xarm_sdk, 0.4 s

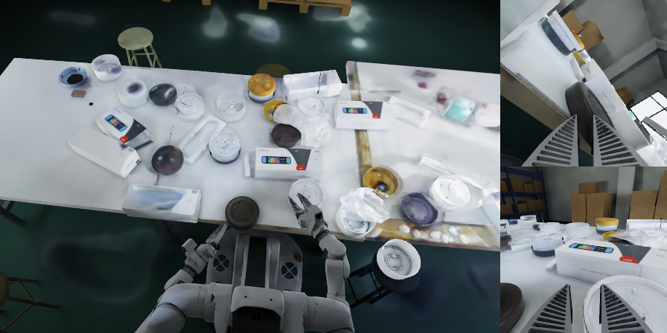R 535 -152 129, 83 45 -32, 47 -88 -2, 42. L 390 174 28, 88 -46 -11, -19 -56 80, 19. Camera -112 25 1411, 53 3 -85, 10 -99 2
right.set_servo_cartesian([534.9, -151.8, 129.2, -175.9, -71.2, 24.2])
right.set_gripper_position(296)
left.set_servo_cartesian([390.4, 174.1, 27.7, 97.6, -35.9, 58.2])
left.set_gripper_position(133)

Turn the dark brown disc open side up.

right.set_servo_cartesian([557.7, -198.6, 126.7, -178.4, -70.7, 27.3])
right.set_gripper_position(349)
left.set_servo_cartesian([386.3, 164.9, 24.3, 95.3, -27.1, 60.5])
left.set_gripper_position(202)
